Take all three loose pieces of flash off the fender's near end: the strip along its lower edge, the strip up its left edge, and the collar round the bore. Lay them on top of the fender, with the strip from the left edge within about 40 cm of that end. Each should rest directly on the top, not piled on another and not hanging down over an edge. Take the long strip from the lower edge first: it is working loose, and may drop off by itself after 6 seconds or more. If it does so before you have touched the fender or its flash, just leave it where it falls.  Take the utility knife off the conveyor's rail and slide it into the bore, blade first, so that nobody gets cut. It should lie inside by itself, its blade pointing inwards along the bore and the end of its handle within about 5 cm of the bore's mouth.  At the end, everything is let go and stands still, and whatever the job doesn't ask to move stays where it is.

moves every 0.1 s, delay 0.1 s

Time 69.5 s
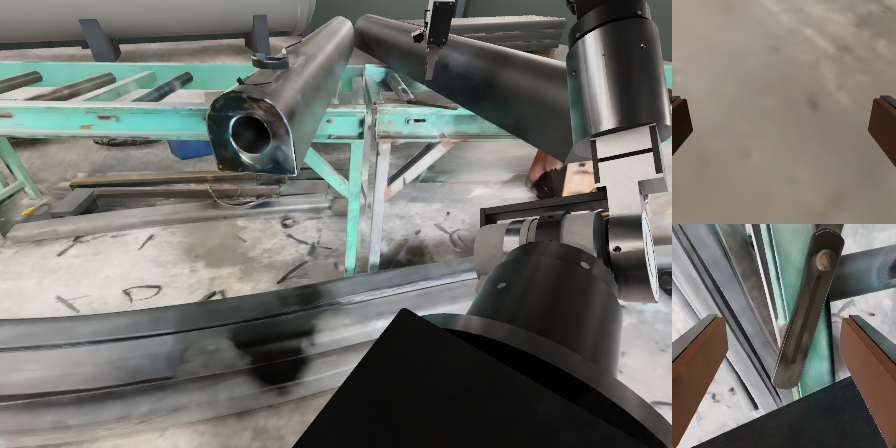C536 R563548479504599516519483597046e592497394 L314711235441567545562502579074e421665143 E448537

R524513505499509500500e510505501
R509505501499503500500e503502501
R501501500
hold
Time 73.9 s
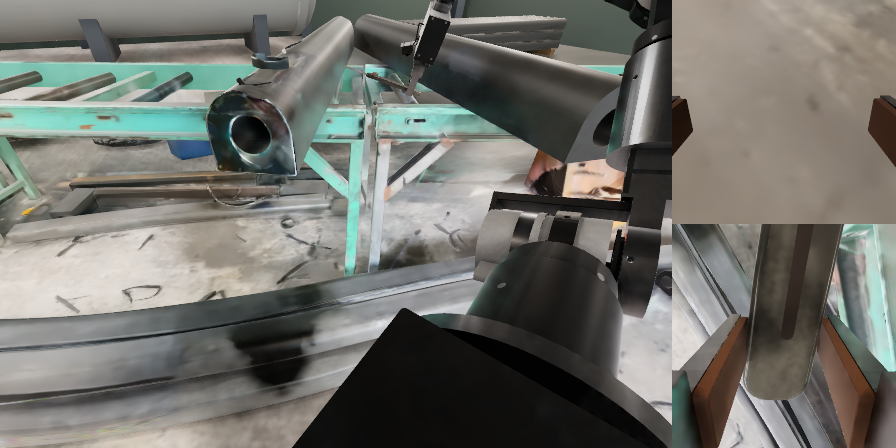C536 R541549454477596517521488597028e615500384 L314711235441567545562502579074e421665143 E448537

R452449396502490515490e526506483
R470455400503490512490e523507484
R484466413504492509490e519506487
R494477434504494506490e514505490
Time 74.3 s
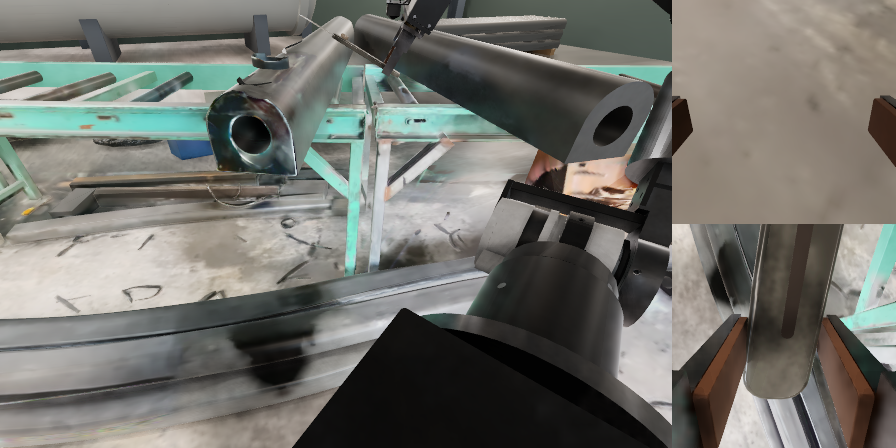C536 R522530411456589514510489599028e625503378 L314711235441567545562502579074e421665143 E448537

R499487461503496503490e508503495
R500495486e503501498
hold
hold
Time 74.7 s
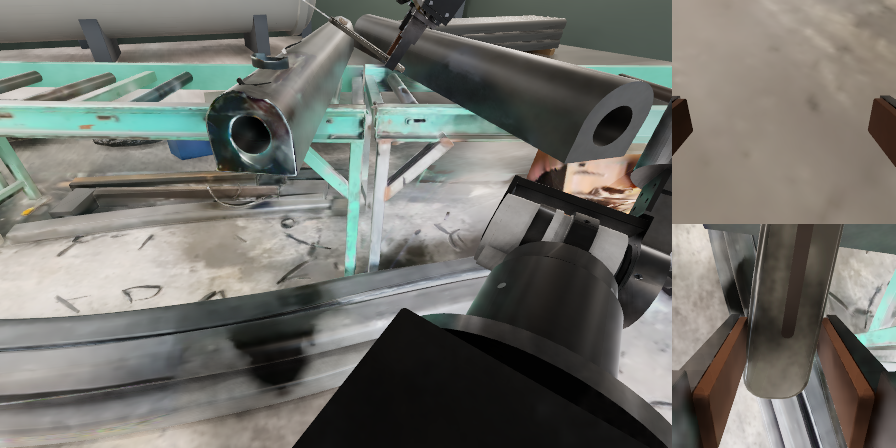C536 R522525397451586515506486599028e628503375 L314711235441567545562502579074e421665143 E448537

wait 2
R493499496500501499490e494493499
R473496483501502496490e475476498
R447496465502502493490e448458497
R424505446501501490490e422449497
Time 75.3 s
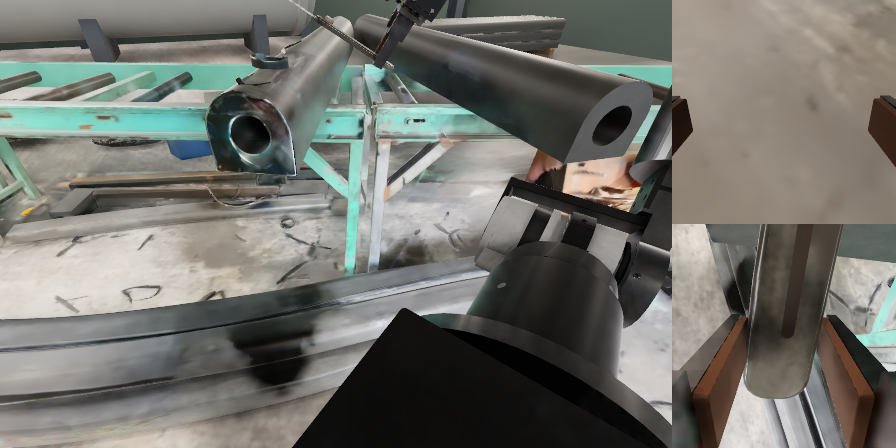C536 R513524392455588517508485599028e619497375 L314711235441567545562502579074e421665143 E448537

R410520426500498488490e399452497
R409538409497495488490e385464498
R420551398494494488490e382480497
R439554399493493488490e391495494
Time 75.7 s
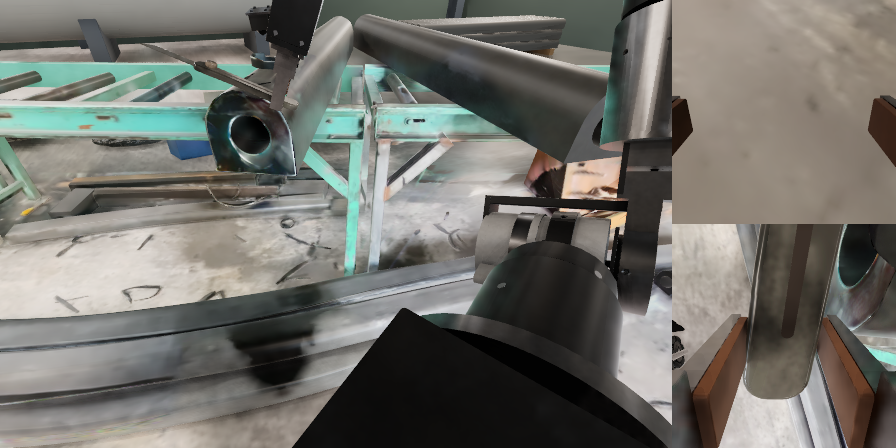C536 R476534358469594513503487599028e579480374 L314711235441567545561502579074e421665143 E448537

R461547415493493490490e413505494
R481530446495496494490e448507496
R494512479498498497490e480504498
R499502497
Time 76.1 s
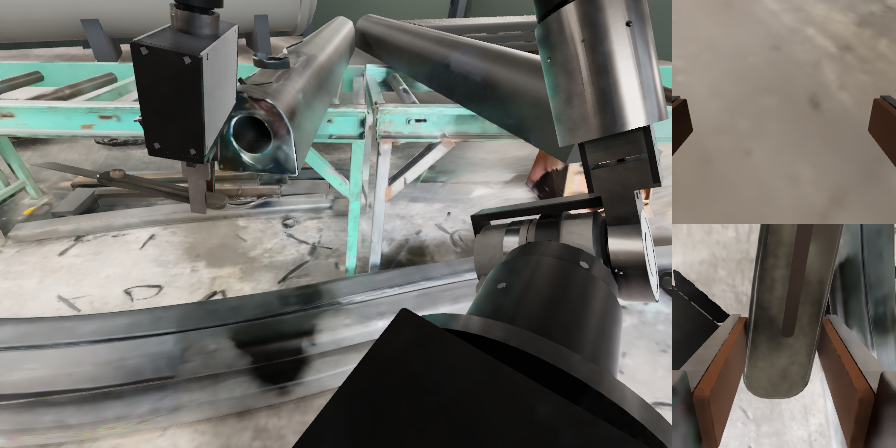C536 R461550329479598503495496600028e548480372 L314711235441567545562502579074e421665143 E448537

hold
hold
hold
R500500500495523501490
R500500500490545501490
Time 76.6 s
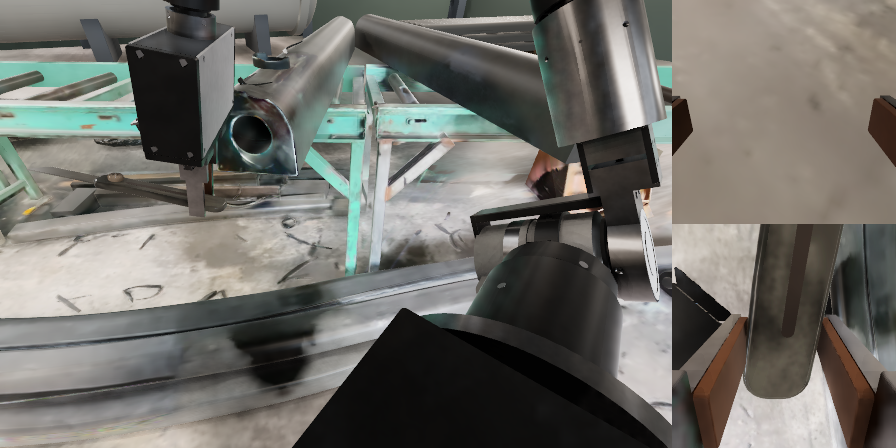C536 R461550329480598503502498600028e547480371 L314711235441567545562502579074e421665143 E448537

R501500501490550501490
R500500501490551501490
R500500500490550501490
R500500500490550501490
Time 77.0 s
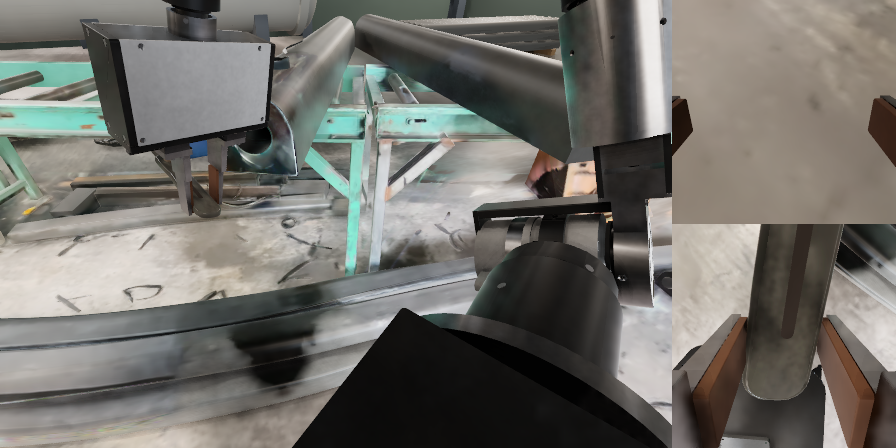C536 R461550329480598502570513570028e552475363 L314711235441567545562502579074e421665143 E448537

R500499501490550501490
R500499501490550501490e504496490
R500499507494528502490e503503509
R499500512499505504490
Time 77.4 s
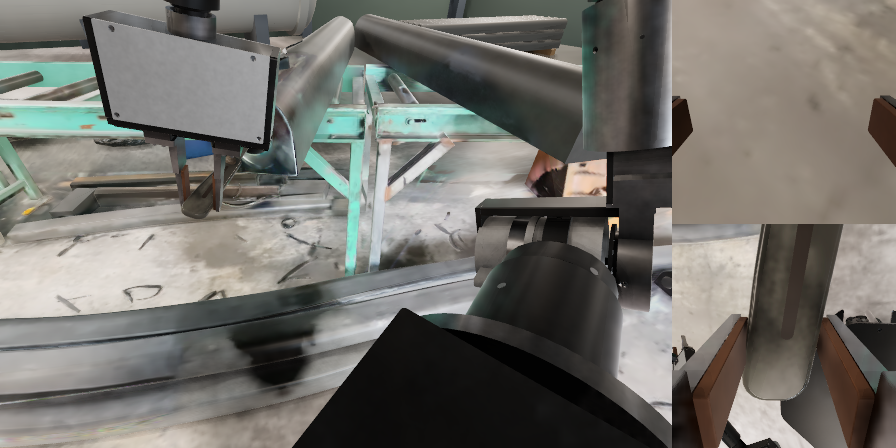C536 R461550330479598502598520505028e555471357 L314711235441567545562502579074e421665143 E448537

R498500513500501504490
R498499514500501504490e506507517
R499499508e501507516
R499500507500500502490
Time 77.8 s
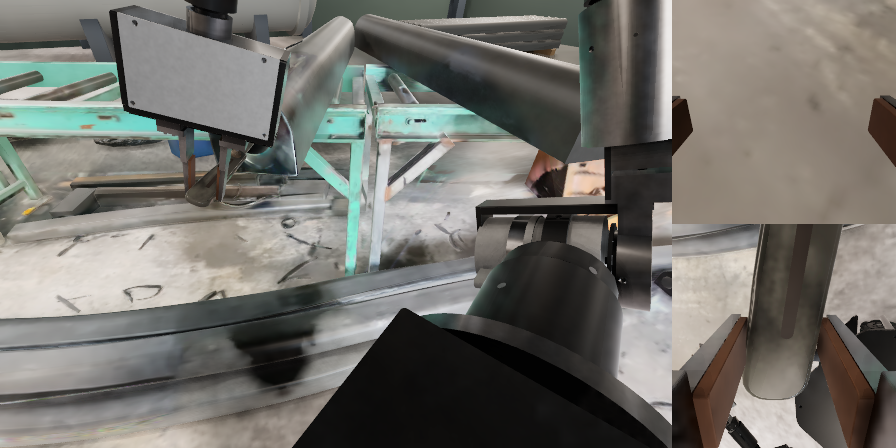C536 R461550335474597503597526502028e558473362 L314711235441567545562502579074e421665143 E448537

R499500512500500503490
R500500514500500504490
R500500514501501505490
R501499514501501506490
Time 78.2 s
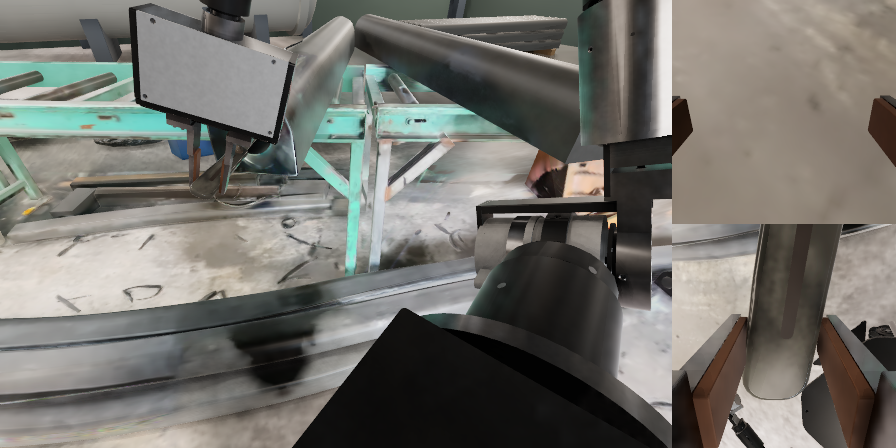C536 R460550340469595503595531502028e562475367 L314711235441567545562502579074e421665143 E448537

R502499513500500506490
R503499513500500506490
R503500514501500507490
R503500514501500507490
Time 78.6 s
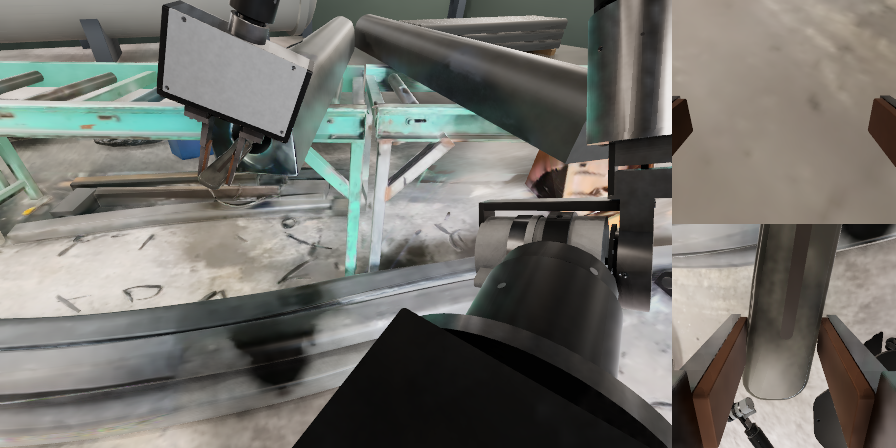C536 R461550345460592504592540502028e570477370 L314711235441567545562502579074e421665143 E448537

R504499514501500506490
R503499514501500507490
R503500514500500507490
R504500514500501506490
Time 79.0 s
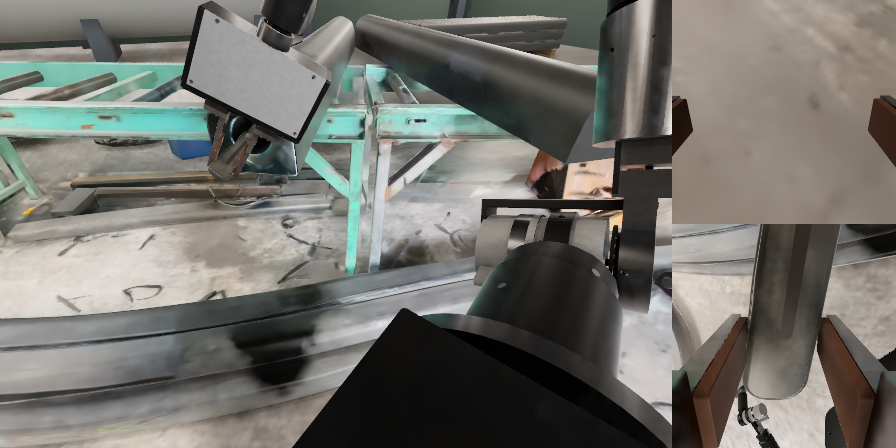C536 R462549351451587505587549503028e578479374 L314711235441567545562502579074e421665143 E448537

R503499514501500507490
R503499513501500507490
R503500513500500506490
R503500514500500506490
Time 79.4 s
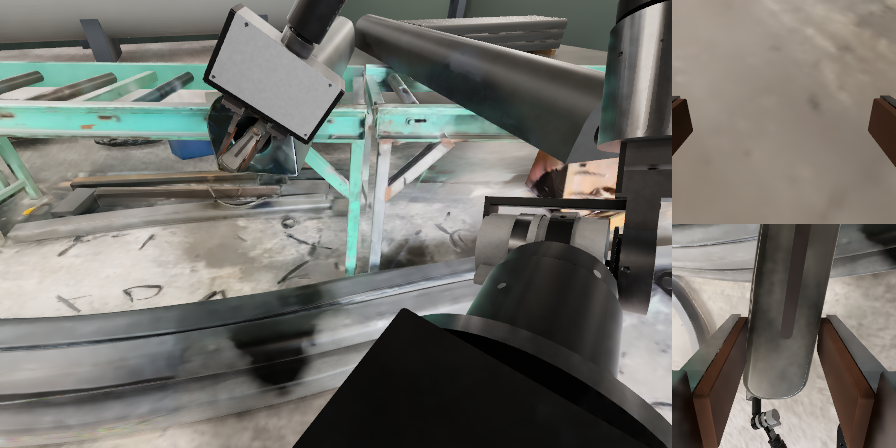C536 R463549357442582506582558504028e586483377 L314711235441567545562502579074e421665143 E448537

R503500514501500507490
R503499514501500507490
R503500514500501507490
R503501513501500507490
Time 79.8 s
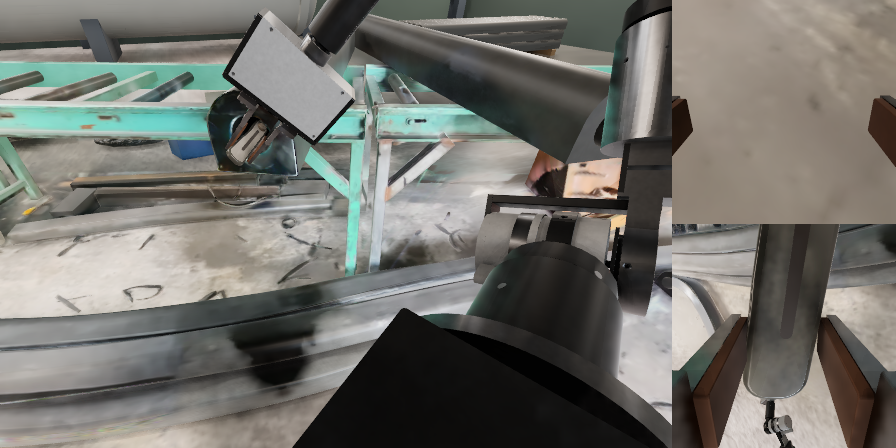C536 R464549363434575507575566504028e594487381 L314711235441567545562502579074e421665143 E448537

R503501513501500507490
R502500508500500504490
R502501508500500504490
R502501511501500507490
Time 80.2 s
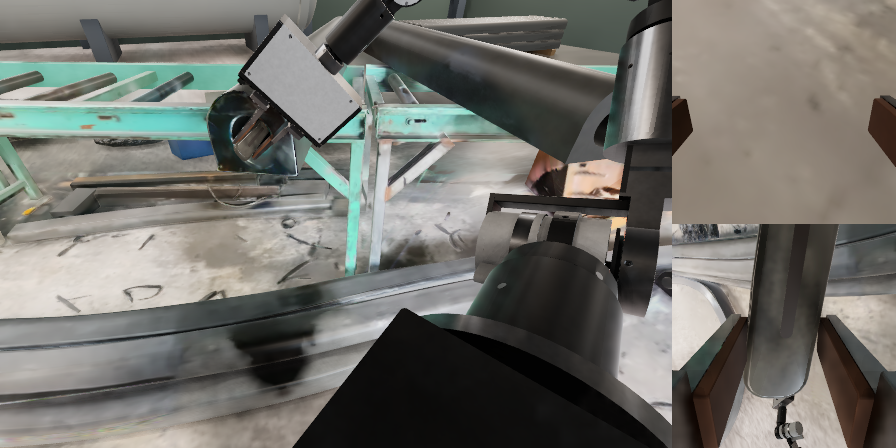C536 R465550368428569508570572505028e600492383 L314711235441567545562502579074e421665143 E448537

R502501508500501504490
R502501507500500504490
R501500509501500505490
R502501509500500504490
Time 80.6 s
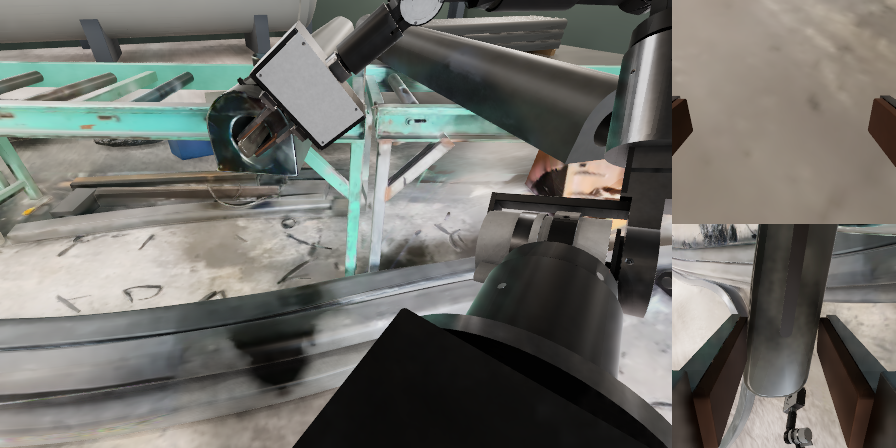C536 R466550371423563508564577506028e605496385 L314711235441567545562502579074e421665143 E448537

R501501508500500504490
R501501508501500505490
R502501507500500504490
R502501506500500503490
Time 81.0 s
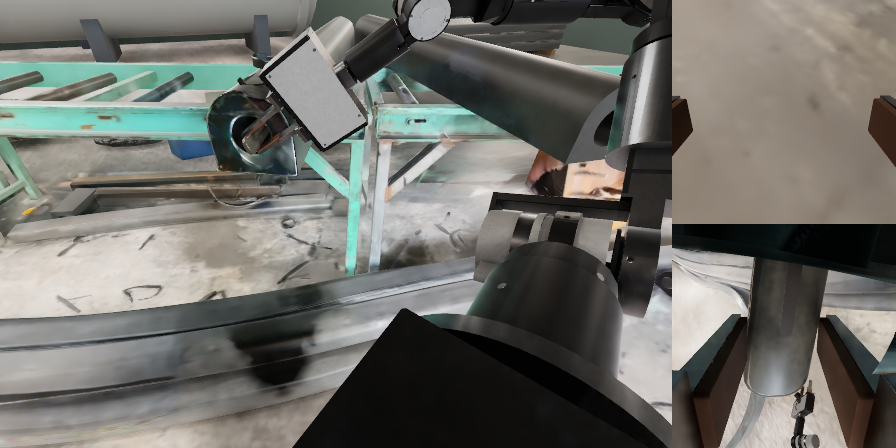C536 R467550375419558509559581506028e609499387 L314711235441567545562502579074e421665143 E448537

R501500505
R500500504
R500500502500500500517
R500500500500500500517
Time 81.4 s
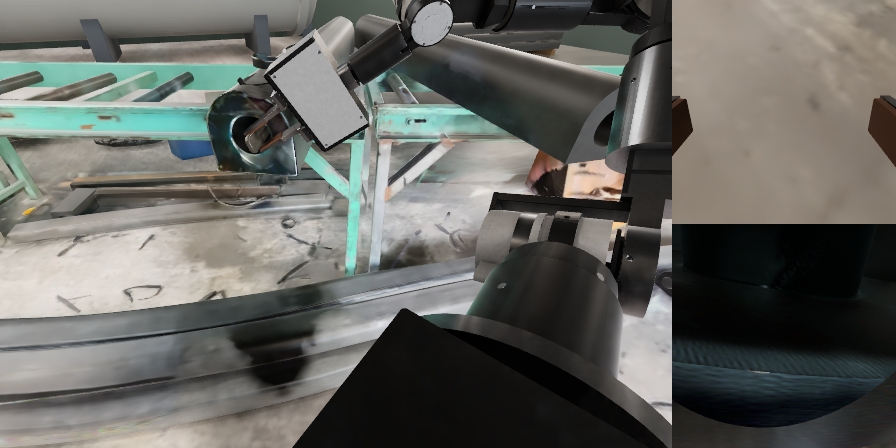C536 R467550377418556509557582506031e610502388 L314711235441567545562502579074e421665143 E448537

R500500500500500500511
hold
hold
hold
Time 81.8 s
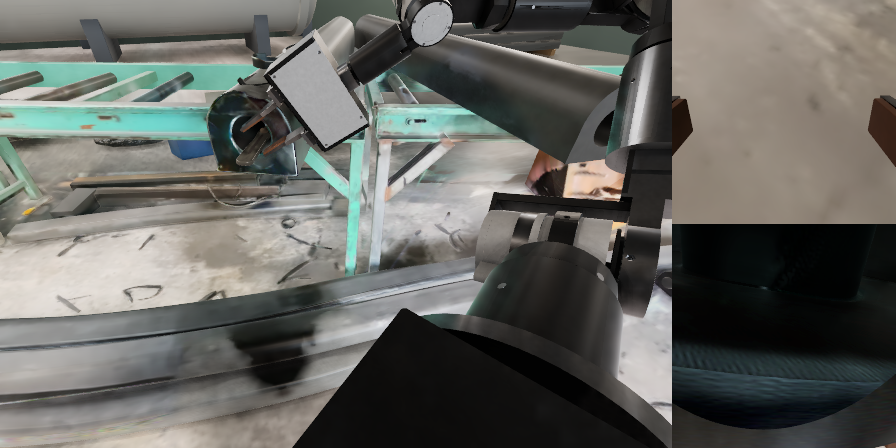C536 R467551377418556509557582506045e610501388 L314711235441567545562502579074e421665143 E448537

R503497496500500498500
R506494492499500496500
R506492491499500496500
R506493491500500496500e500490490
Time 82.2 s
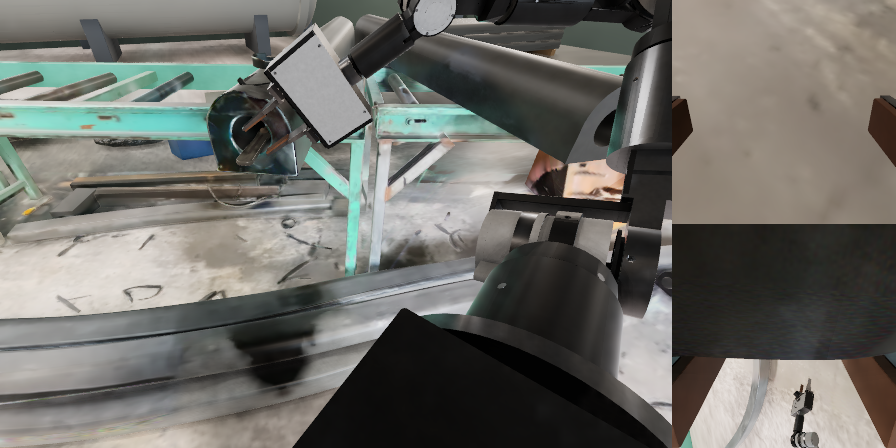C536 R469549375420560508560580505045e610501387 L314711235441567545562502579074e421665143 E448537

R504496495e500492492
R501498499
hold
hold
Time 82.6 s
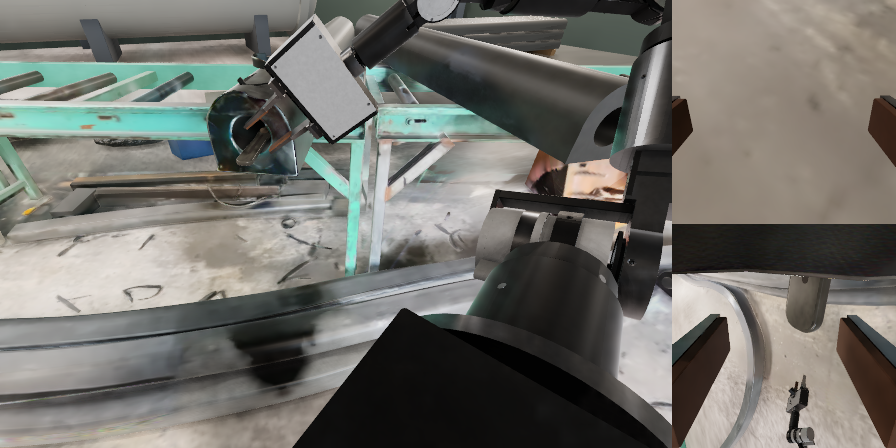C536 R470548373422562508562578505045e610497384 L314711235441567545562502579074e421665143 E448537

hold
R497502496503505495492
R495504492507510490492
R494504491509511488489
R494504491508511488491
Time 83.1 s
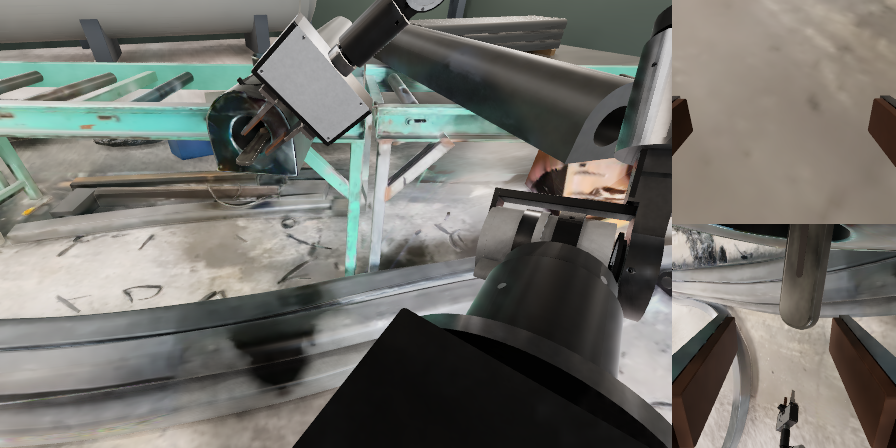C536 R469549371430568520570571503036e602487375 L314711235441567545562502579074e421665143 E448537

R493504490508511488489
R493504490509511488491
R493504490509511488488
R493504490508511488491
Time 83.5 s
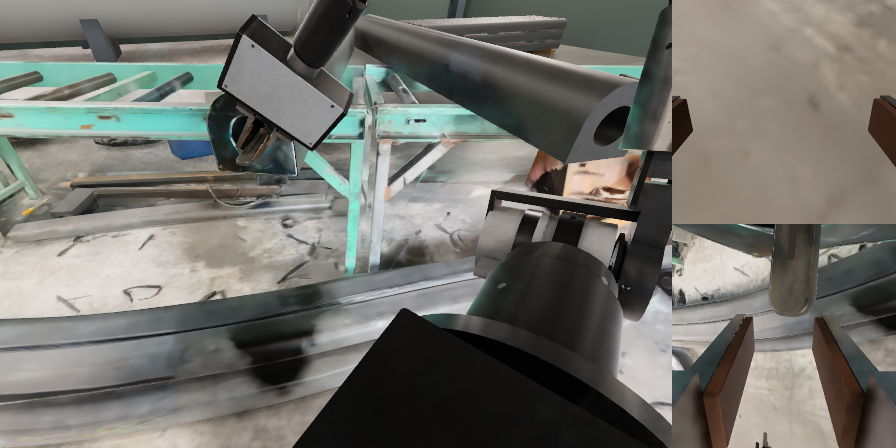C536 R466550367448576539582557498022e584471355 L314711235441567545562502579074e421665143 E448537

R494506492508510488490
R494507493509509489492
R495508495511508489500
R496509497512507488500
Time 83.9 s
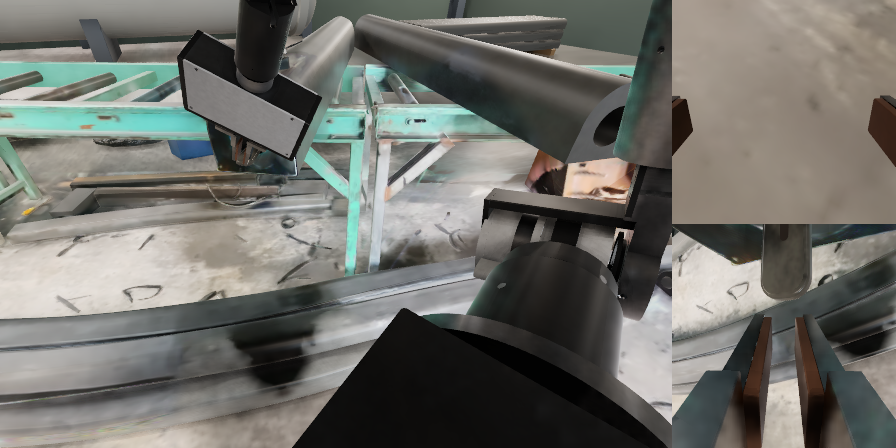C536 R464553364469577556590542492009e564466338 L314711235441567545562502579074e421665143 E448537

R496511499512506488500
R496512500513505489500
R496511501513504489492
R496511501513504488492
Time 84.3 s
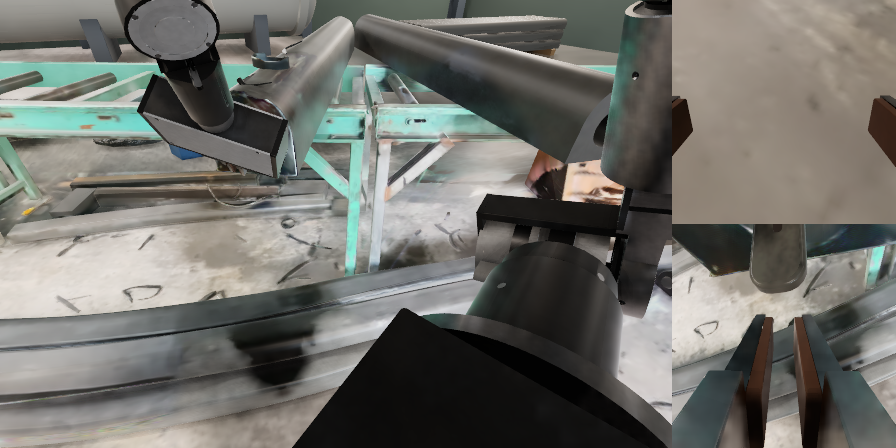C536 R463557364488569571596528490004e546467324 L314711235441567545562502579074e421665143 E448537

R498507506509503492500e470509502
R500503511504501497500e486504520
R501502512501500499500
R502501513502501500500
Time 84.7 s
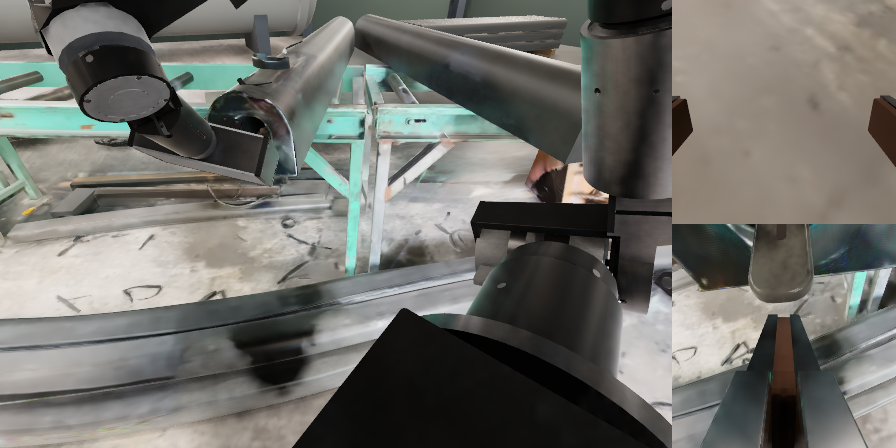C536 R462559367496561579598519489000e535470323 L314711235441567545562502579074e421665143 E448537

R501501513503501499500
R501501513503501499500e493503521
R502501513502500499500e494504527
R501502513501500499500
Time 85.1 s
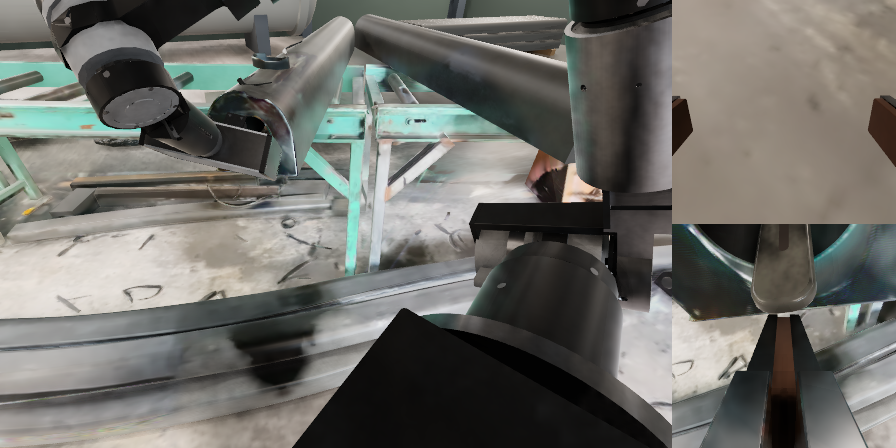C536 R463559373498558581598519489000e533471327 L314711235441567545562502579074e421665143 E448537

R501501513502501499500
R501501513503501499500
R501500513503500499500e495504517
R502500513503500499500e496504521
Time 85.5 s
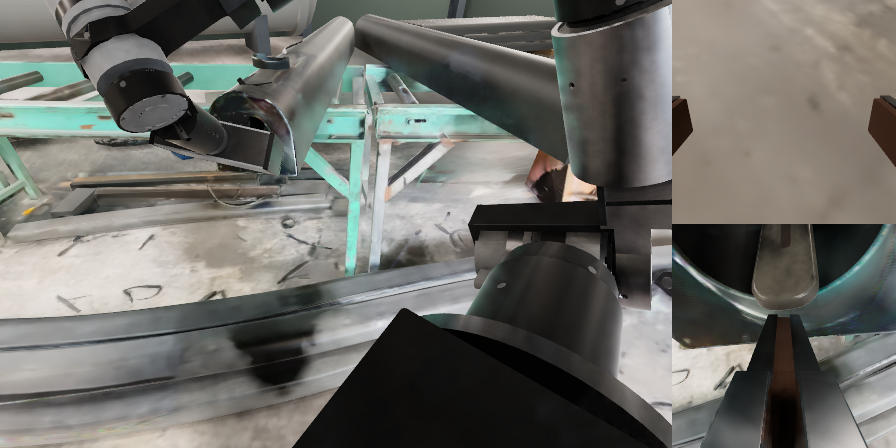C536 R463559378499555584598518489000e532471331 L314711235441567545562502579074e421665143 E448537

R501500509
R500497505
R500495504
R501495505e502501513
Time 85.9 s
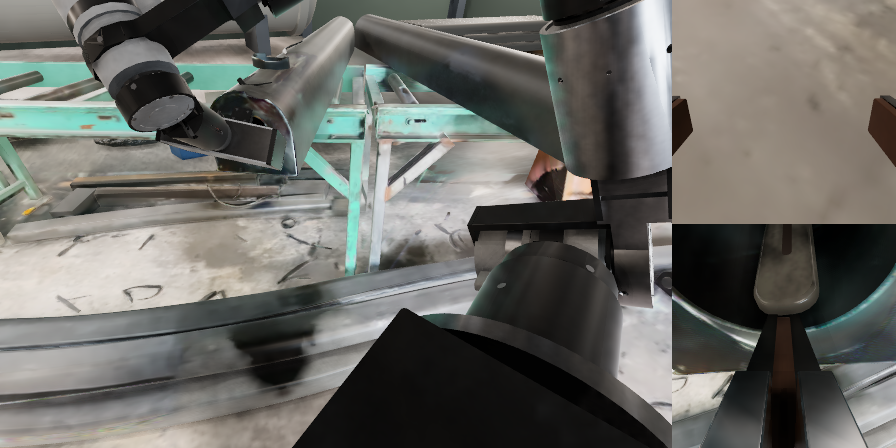C536 R464558382500554584598517489000e531472337 L314711235441567545562502579074e421665143 E448537

R500497497499500500500e501502513
R499499489
R498499488498500500500
R498498489
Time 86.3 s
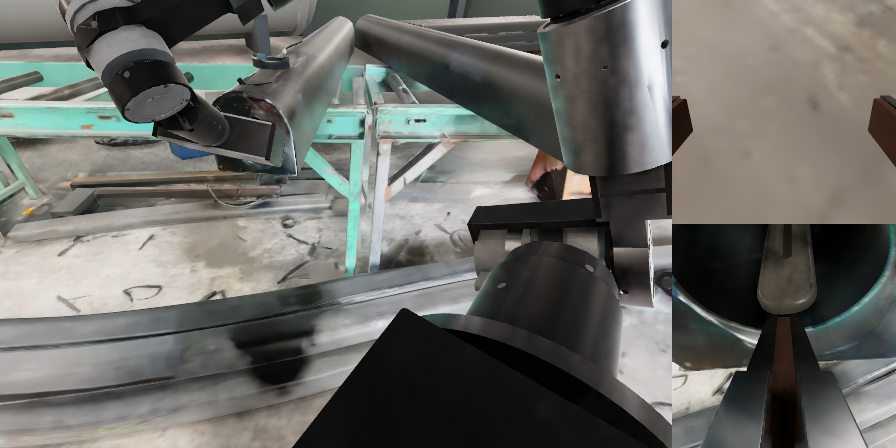C536 R464557380500555584598517489000e532473339 L314711235441567545562502579074e421665143 E448537

R499499493
R499499494499500501500e499502507
R499498492e500502509
R499498493
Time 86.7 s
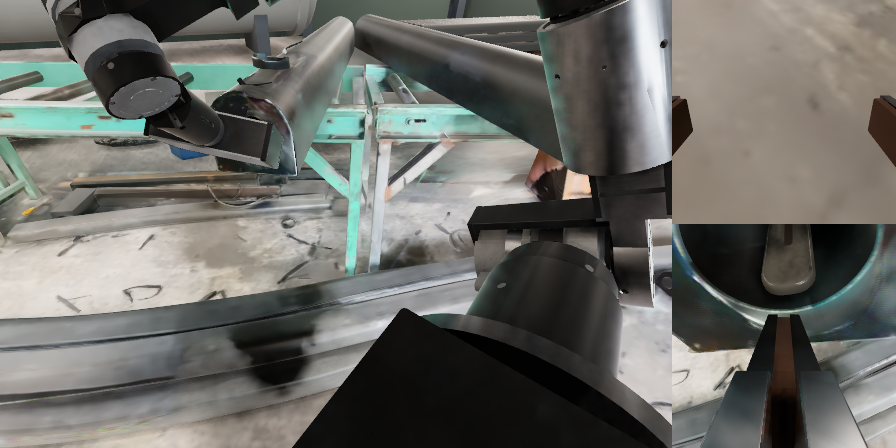C536 R463556376500556583598517489000e532473340 L314711235441567545562502579074e421665143 E448537

R499496493498500500514
R499494491497499500509
R499492491498499500512
R499491492498500500509
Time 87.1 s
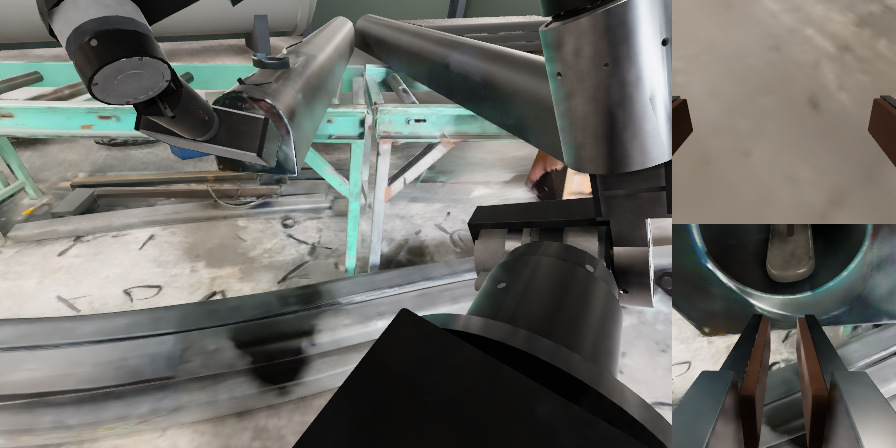C536 R463554373499558581598517489013e532473340 L314711235441567545562502579074e421665143 E448537

R499490493498500501515e504500507
R499490493498499501511e505500508
R499495496
hold
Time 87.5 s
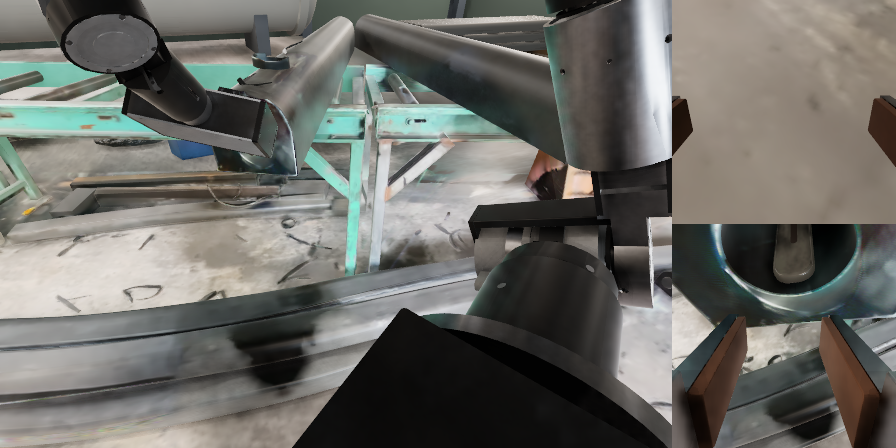C536 R463550370498560580598517489030e534472342 L314711235441567545562502579074e421665143 E448537

hold
hold
hold
hold
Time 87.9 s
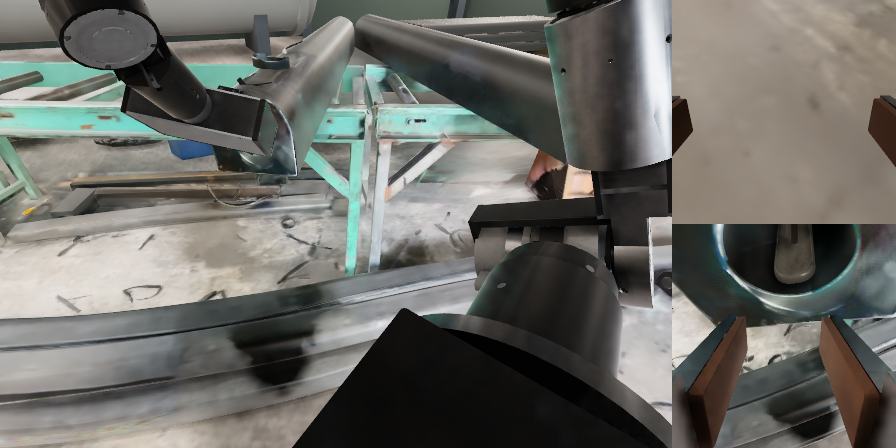C536 R463550370498560580598517489030e534472342 L314711235441567545562502579074e421665143 E448537

hold
hold
hold
hold
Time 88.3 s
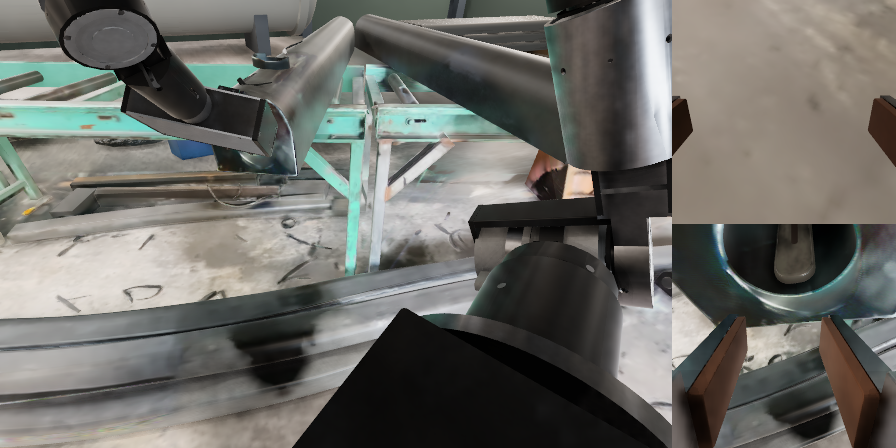C536 R463550370498560580598517489030e534472342 L314711235441567545562502579074e421665143 E448537

hold
hold
hold
hold
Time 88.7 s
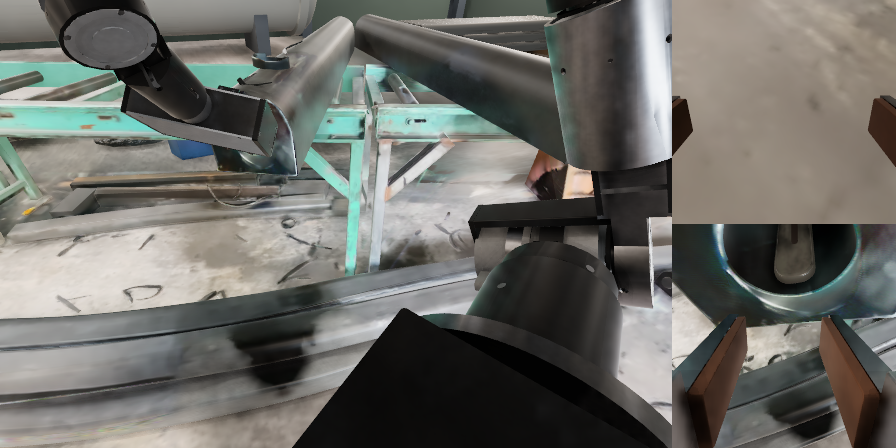C536 R463550370498560580598517489030e534472342 L314711235441567545562502579074e421665143 E448537

done
